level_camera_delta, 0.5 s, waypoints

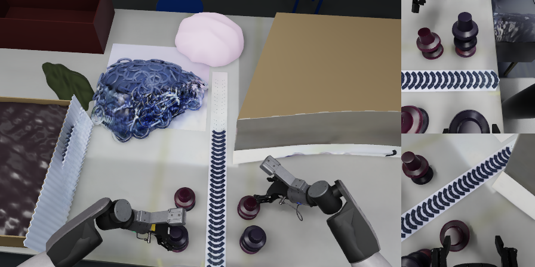R 231 1057 377, -44 82 37, 64 0 77, 70. L -65 1085 235, 57 82 -1, -2 0 -100, 70. Camera 1222, 1 87 49, 100 -2 0

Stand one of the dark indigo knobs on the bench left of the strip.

R500500500500500500500 L503504500500500500450
